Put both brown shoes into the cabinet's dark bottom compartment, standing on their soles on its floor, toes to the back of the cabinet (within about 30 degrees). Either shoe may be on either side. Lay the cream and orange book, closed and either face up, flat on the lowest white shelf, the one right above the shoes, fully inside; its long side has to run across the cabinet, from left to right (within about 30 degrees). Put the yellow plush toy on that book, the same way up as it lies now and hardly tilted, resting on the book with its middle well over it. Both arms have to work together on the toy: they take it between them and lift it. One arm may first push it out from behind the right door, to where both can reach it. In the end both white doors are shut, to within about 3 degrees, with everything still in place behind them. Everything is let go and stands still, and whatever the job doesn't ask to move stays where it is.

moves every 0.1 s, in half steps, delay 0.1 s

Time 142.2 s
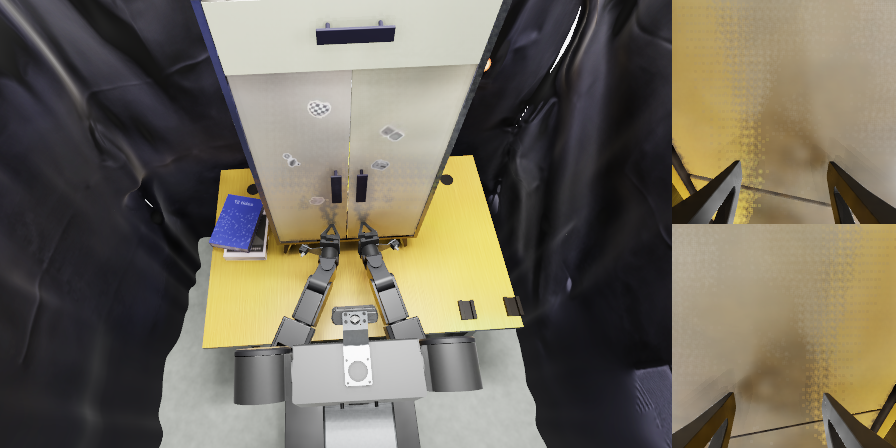C561 R518797416481520596503598480056e562798302 L491798414508521598501402521056e447796302

R508504506 L502504504
R504502502 L502502504
hold
hold
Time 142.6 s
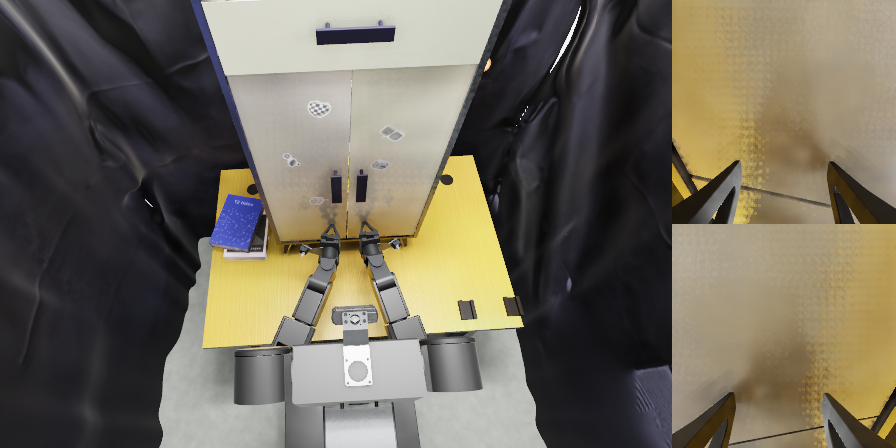C561 R519797416481520596503598480056e563798302 L491798415508521597502402521056e447796302

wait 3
R503500490 L499500490
R505500480 L497500478
R510498454 L494502452
R514500429 L494502426
R517498405 L491512395
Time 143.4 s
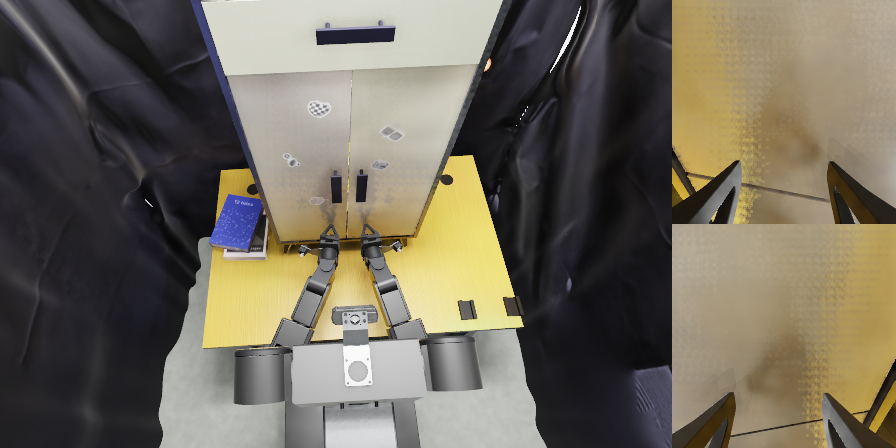C561 R521798410482521596504598480056e566799296 L490797409508520598502402520056e445797297

R519492395e537502404 L490506385
R519488403e537498412 L489496397
R514486415 L493494412
R509484442 L495492436
